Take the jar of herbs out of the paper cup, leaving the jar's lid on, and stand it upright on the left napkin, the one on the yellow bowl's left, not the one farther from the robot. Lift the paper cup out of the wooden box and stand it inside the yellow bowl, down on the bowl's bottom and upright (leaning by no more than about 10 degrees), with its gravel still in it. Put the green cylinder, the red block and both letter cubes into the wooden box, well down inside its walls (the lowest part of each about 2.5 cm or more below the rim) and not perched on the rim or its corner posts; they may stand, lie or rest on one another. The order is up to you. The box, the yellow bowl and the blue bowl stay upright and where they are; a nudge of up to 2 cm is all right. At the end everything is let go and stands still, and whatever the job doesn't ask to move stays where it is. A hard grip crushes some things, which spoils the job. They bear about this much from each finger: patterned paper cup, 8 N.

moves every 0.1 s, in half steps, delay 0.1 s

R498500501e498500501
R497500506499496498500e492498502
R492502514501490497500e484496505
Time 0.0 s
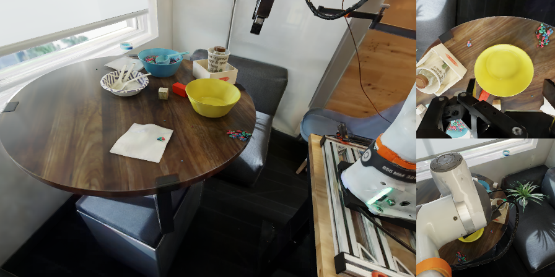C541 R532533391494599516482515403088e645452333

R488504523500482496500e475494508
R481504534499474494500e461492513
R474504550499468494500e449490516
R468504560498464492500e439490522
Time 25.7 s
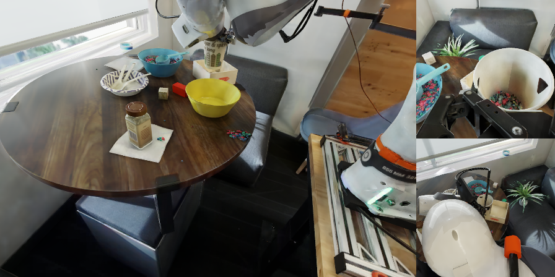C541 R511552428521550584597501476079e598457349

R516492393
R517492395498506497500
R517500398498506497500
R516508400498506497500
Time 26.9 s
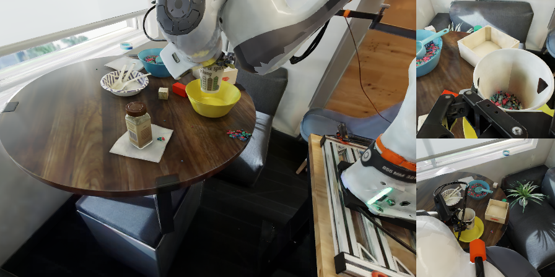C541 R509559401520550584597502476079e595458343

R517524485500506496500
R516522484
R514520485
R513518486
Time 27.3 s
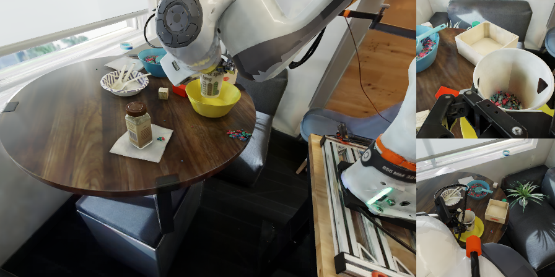C541 R510563400521550584597501475079e593459343

R513516486
R512512488
R510506489
R510502489
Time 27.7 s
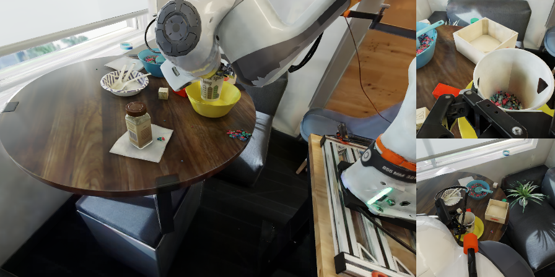C541 R510565400522550584597501474079e591459344

R510500489
R510498489
R510498489
R509498492
R510500494
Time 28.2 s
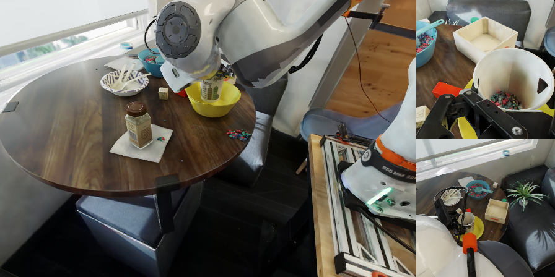C541 R510565399522550584597500474079e591459343

R508500498
R505500501
R504500502
hold
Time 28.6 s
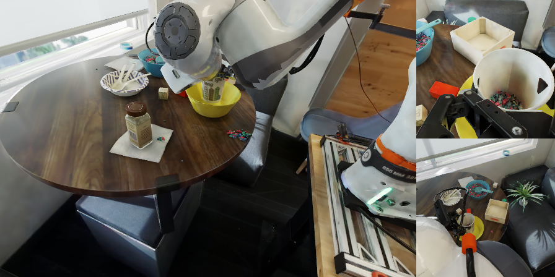C541 R511565398523550584596500473079e591459343

hold
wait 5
R500522500
R500546500
R500554500
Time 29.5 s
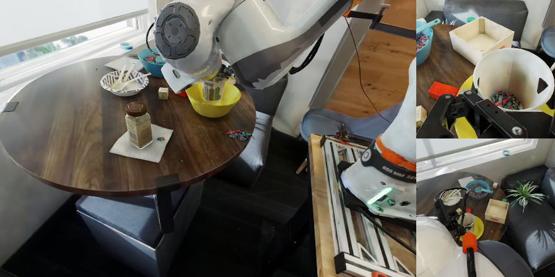C541 R512566398524550583596499473079e590460344

R497556502
R492546502
R488534503500496504500
R486522504500494504500
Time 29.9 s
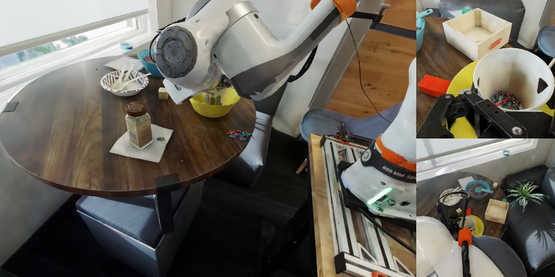C541 R513572398526550583596498471079e587461344

R485516506500494504500
R485512506500494504509
R485512506500494504509
R497512502500494504507
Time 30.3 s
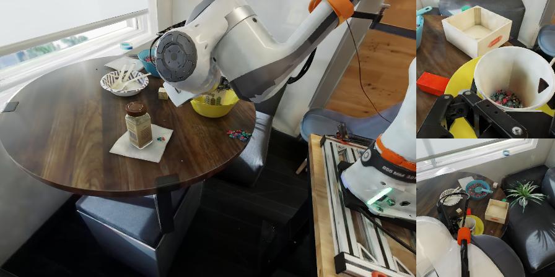C541 R513573398526550583596498471084e587462344

R507512500500494504500
R505492481
R496470461
R481448444498502508500
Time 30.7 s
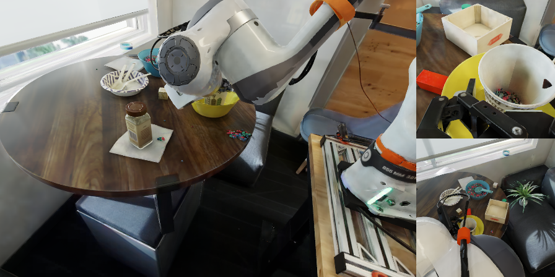C541 R513574396524550583596498473088e587462344

R477434433496508509500
R466436441491520517500
R455448455484528521500
R449472481480536526500
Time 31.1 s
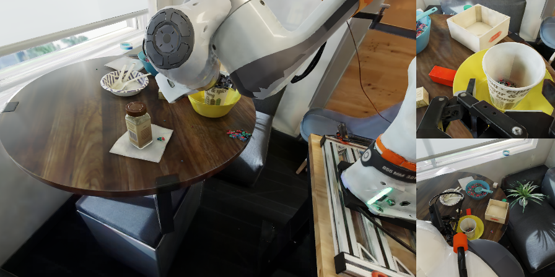C541 R509567387525555579594504467088e589460342

R450492502478540527500
R450512518477542528500
R449526528477544528500
R443536529476544530500
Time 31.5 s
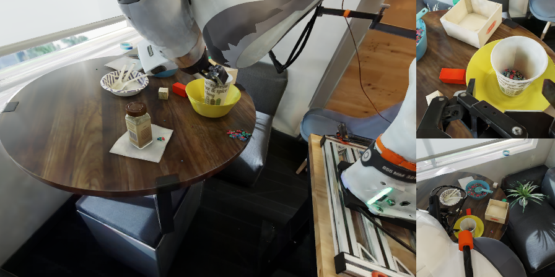C541 R504564387530566569587511451088e588461344

R438538529476542530500
R437538527474542531470
R436536526474542531470
R437534527477542532472
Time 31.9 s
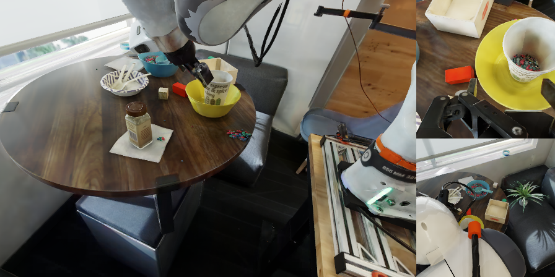C541 R498569392532578553572516432081e584464348

R437532527477540532482
R437532527477540532492
R437532527477540532500
R437532527477540532500
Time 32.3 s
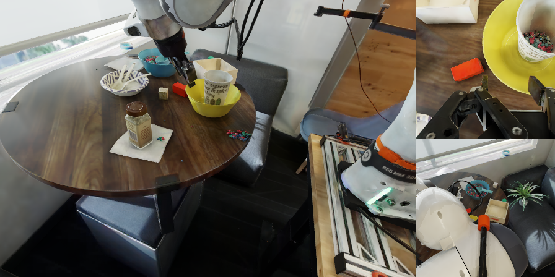C541 R490573396527590534551517416058e581467354

R436532528476540530500
R436532528476540530500
R437530530478540529500
R450524522485530522500
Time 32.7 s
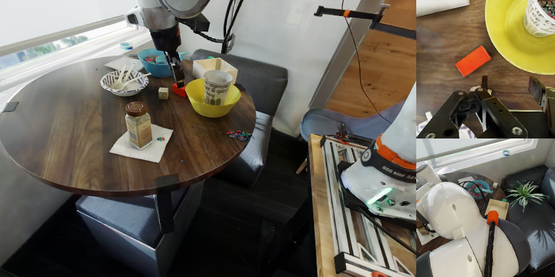C541 R483577400518597518531512406058e579470359

R454522520486528520500
R455520515488526519500
R457518514488524519500
R466514513490518515500
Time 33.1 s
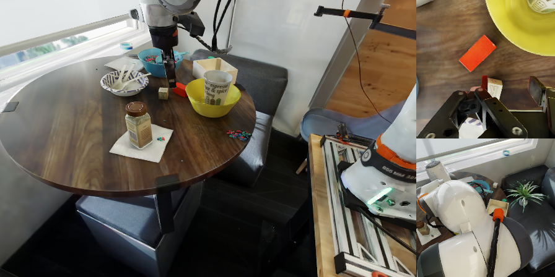C541 R478580403511599509517507402058e578472362

R470514513491514512500
R471512510493514511500
R468512509493514511500
R468512509493514511500
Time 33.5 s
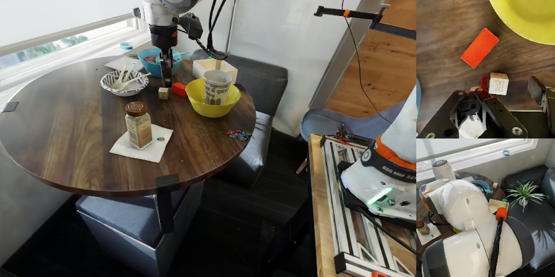C541 R476581404507600505510504401058e578473364

R469514511491514512500
R471512510493512511500
R476510507495510507500
R481508504498506504500
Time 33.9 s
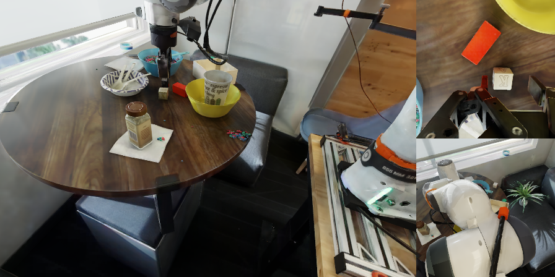C541 R474582406502600501504501400058e578474365

R483506498
R483504498
R485504497
R486504499
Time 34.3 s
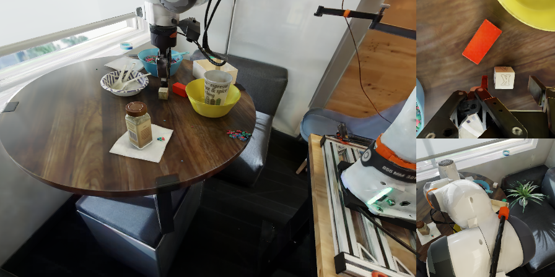C541 R473582406501600500502500400058e577474366

R488504500
R491504501
R495502499
hold
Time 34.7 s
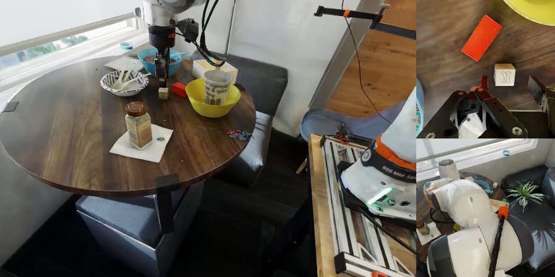C541 R472583406501600500502500400058e577475366

hold
hold
hold
hold
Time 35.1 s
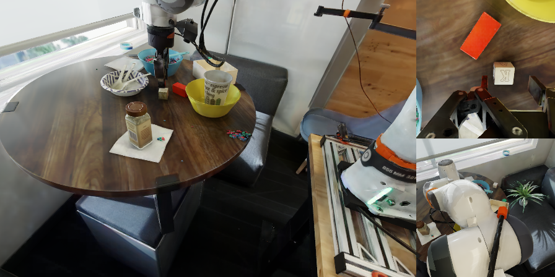C541 R471583406501600500502500400058e576475366

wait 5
R501516502
R501532502
R500540500
R501546497
R502538496
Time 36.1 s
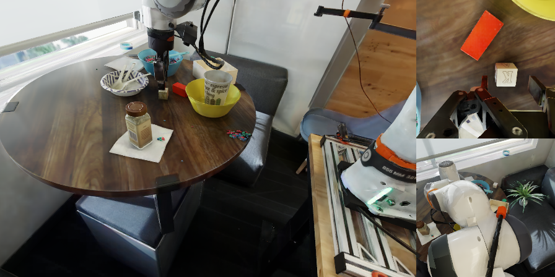C541 R471586406500600500502500400058e575477366

R503528498
R503518498
R506510499
R506508499
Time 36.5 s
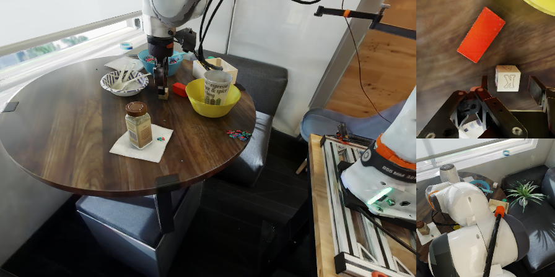C541 R471589406500600500502500400058e574478367

R506506499
R505506497500500500460
R505506497500500500460
R505506497500500500460
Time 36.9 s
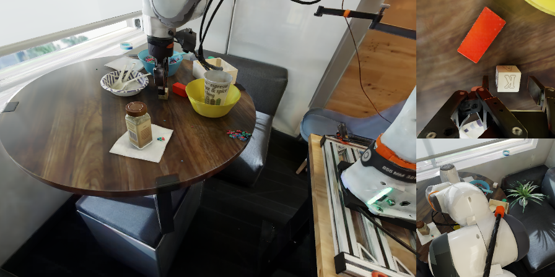C541 R471590406500600500502500400046e574478367

R503504498500500500460
R504500500500500500463
R503498501500500500471
R503498501500500500471
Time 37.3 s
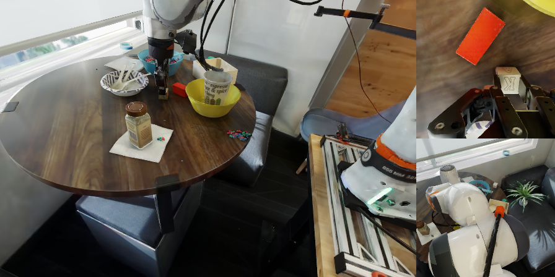C541 R471590406500600500502500400029e574478367

R503498501500500500471
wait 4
R506474503
R509448507500498500490
R518428515500494500490
R531416521499488498490
R549422532498482497490
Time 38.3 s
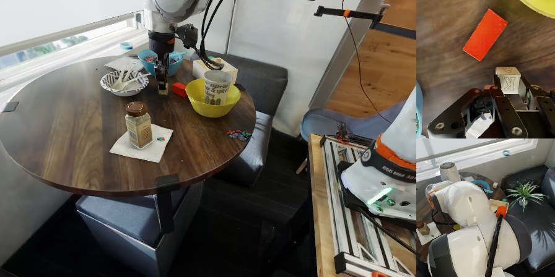C541 R471585408499600501502501400029e576476366

R558434540496478498490
R566450545496474498490
R569462547495472496490
R572470548495470496490
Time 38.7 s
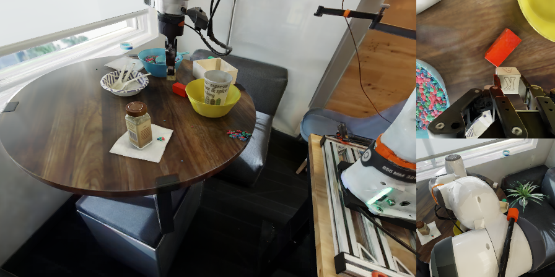C541 R478576415499600502509502400029e582471366

R569474547495470496490
R569474547496468498490
R569474547496468498490
R568474548495468499490
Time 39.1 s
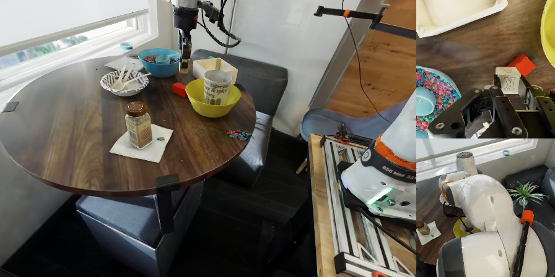C541 R489572426499600502523502403029e587467368

R568474548495468499490
R566476549495468499490
R565476548496468498490
R548482530496476498490
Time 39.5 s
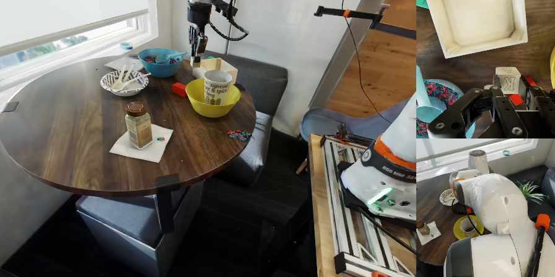C541 R498570435499600502535502406029e592465369

R542486524496478498490
R537492520495478499490
R535494521495478499490
R529494518495482499490
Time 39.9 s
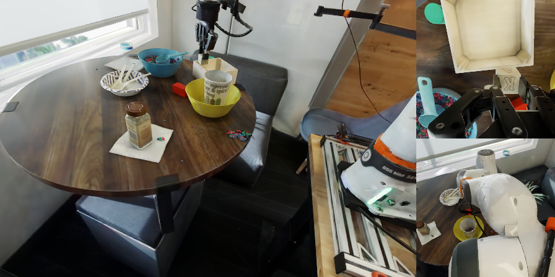C541 R504569440500600502543502410029e594464369

R522500515496484500490
R514504508496486500490
R510508506496488500490
R507508505498490501490
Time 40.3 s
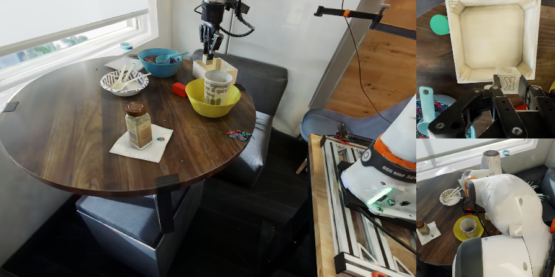C541 R508570442501600501546501411029e595464370

R504510507498490501490
R503510510498490501490
R503510512499488503490
R500508512499490503490
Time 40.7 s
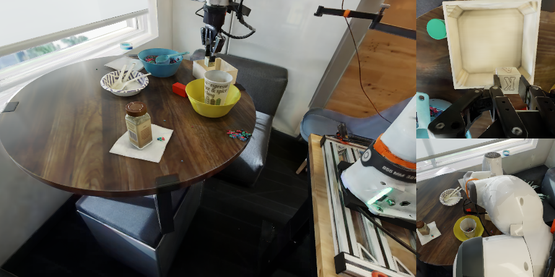C541 R510572442501600500548500412029e595464370

R496504509499492503490
R492502507499492503490
R490500506499492503490
R490498506499492503490
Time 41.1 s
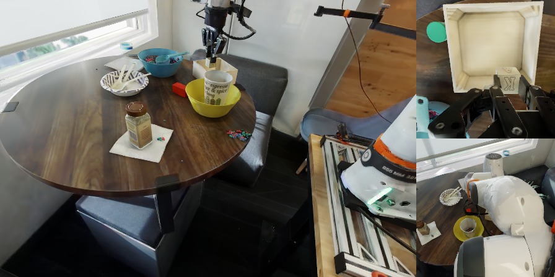C541 R510573443501600501548500412029e595464371

R491498505499492503490
R491498505498494501490
R491500505
R492500502
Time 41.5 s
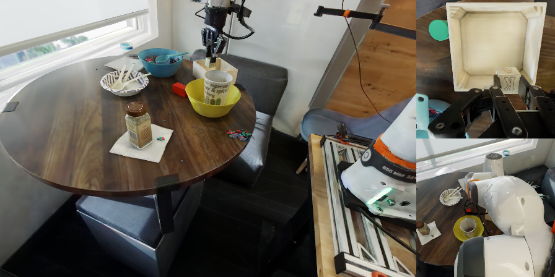C541 R510573443501600501551500414029e595464371

R492500502
R492500502
R494500501
hold
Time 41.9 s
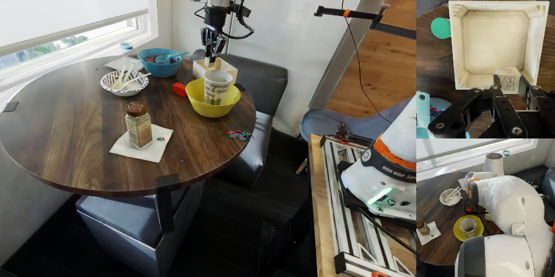C541 R509573444500600501551501414029e595465371

hold
hold
R503498498
R503498498
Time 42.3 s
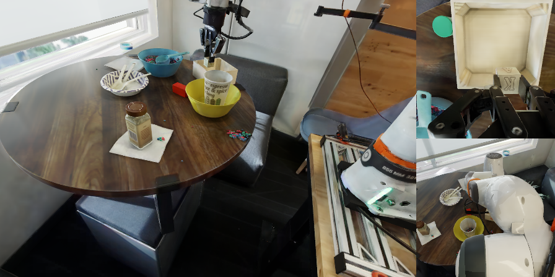C541 R509573444500600500551500414029e595465372

hold
hold
hold
R502524499
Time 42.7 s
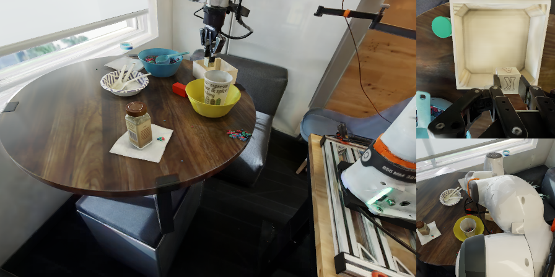C541 R509573444501600500551499414029e594466372

R502550499
R502574499
R500588500
R498578501
R501560502
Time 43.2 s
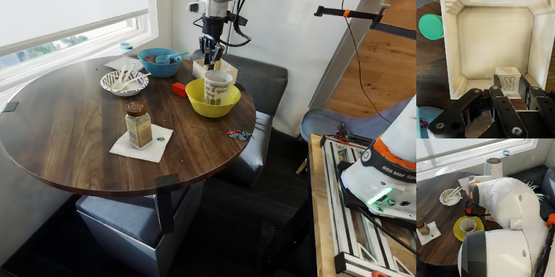C541 R509584443502600498551497414029e592468374

R501536502505502504490
R501518502505502504490
R504508502505502504490
R503504501505500504490
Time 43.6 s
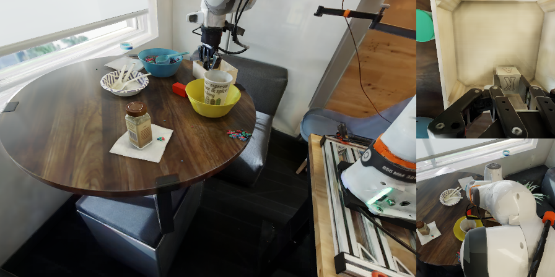C541 R509588443501600498551497414029e591470376

R504504500505500504490
R504506500
R504506500
R506504499
R505500497503500501514
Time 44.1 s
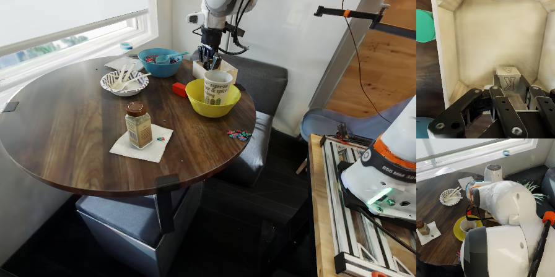C541 R509589444500600499551499414029e591470376

R506496499502500499512
R506496499502500499512
R504496500502500499506
R503496501
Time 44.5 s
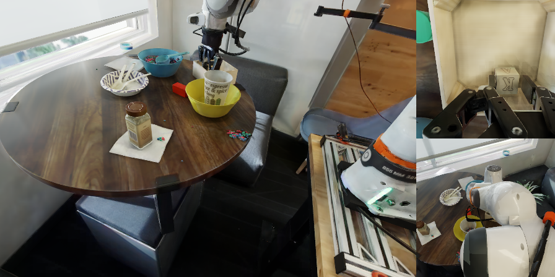C541 R509589443500600499551499414041e591469376

R503496501
hold
hold
hold
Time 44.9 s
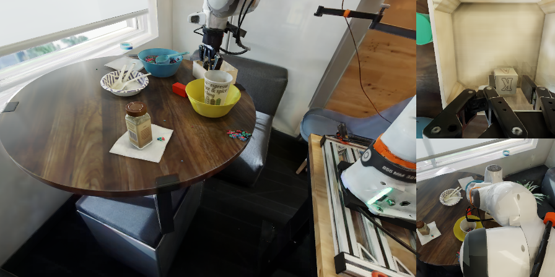C541 R509588443499600499551500414041e592469375

hold
hold
R498474501
R499446503
R495420507500506500500
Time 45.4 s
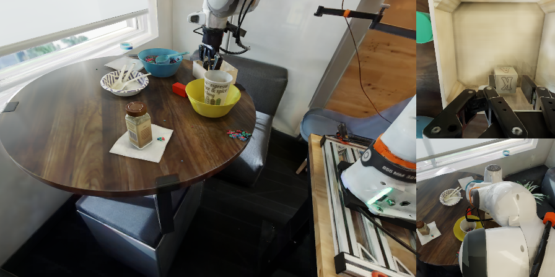C541 R509587443499600500551501414041e592468374

R494402510498510501500
R483402522498524504517
R473410532498534508517
R461436541495544512515
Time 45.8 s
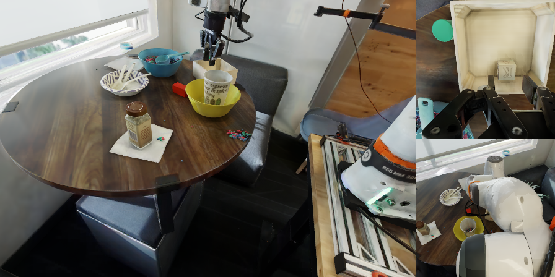C541 R508573447497600503545504411052e595465372

R454458548495550515506
R449480551493554516500
R443496557493556516500
R436508561494556517500
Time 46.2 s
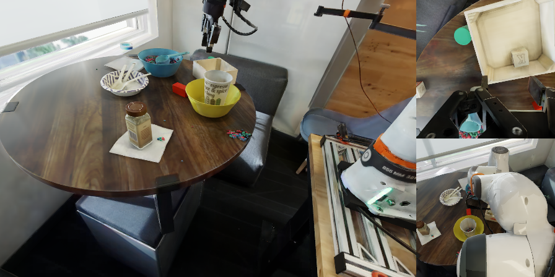C541 R504566453490599504521506402058e595466373

R430512566495556519500
R429514569497556518500
R429512569497556518500
R429512569498556520500
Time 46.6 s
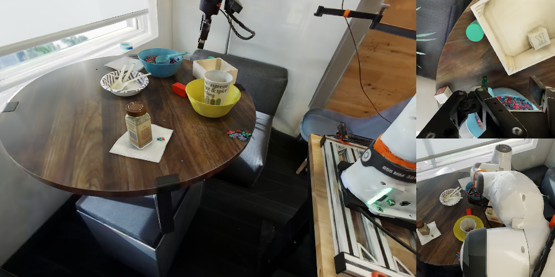C541 R498566462484598508494507400058e591469376

R429510569498556520500
R431512568498556520500
R432512570498556520500
R432512570498556520500
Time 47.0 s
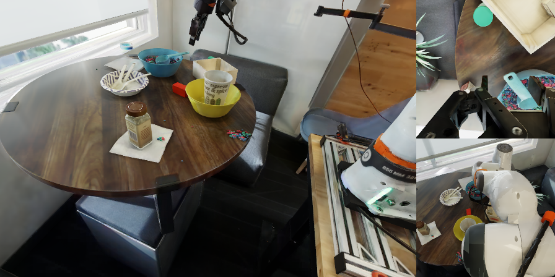C541 R492566469478597514470507405058e588473378

R432512570496556521500
R430512571496556521500
R431514573498556520500
R431516573498556520500
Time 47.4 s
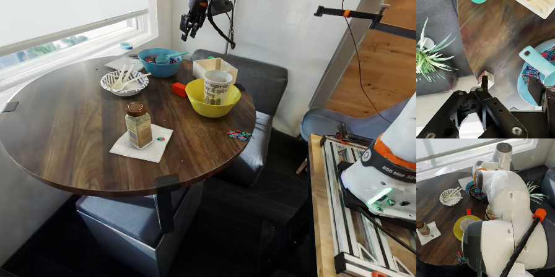C541 R484565479474594521442502418058e582480381

R431518573498556520500
R431526573498556520500
R431534573499554519500
R439552566499548519500
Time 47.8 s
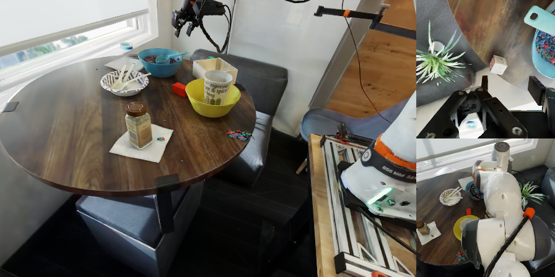C541 R478566488473592529422497437058e577488384

R445562556500540516500
R453566546498532513500
R462552534499522510500
R469546525500514507500
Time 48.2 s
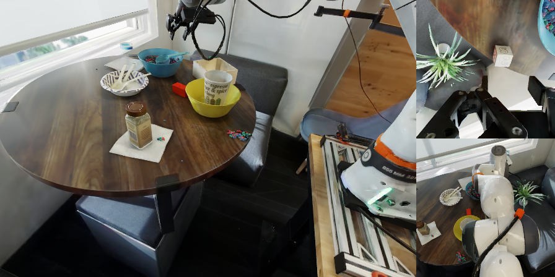C541 R473573493473590534413493451058e572496386

R476542519499510505500
R480540514499508505500
R484540512498506504500
R484538509498506504500
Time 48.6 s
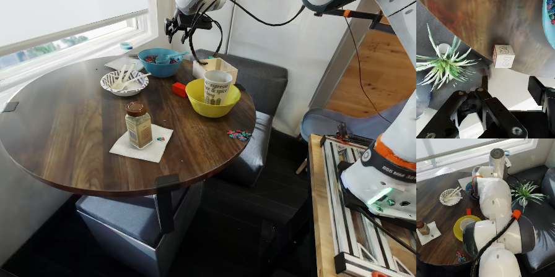C541 R471577495473590535412492453058e570501387

R484538509498506504500
R484538509496506505500
R486536508496506505500
R486530508498504504500
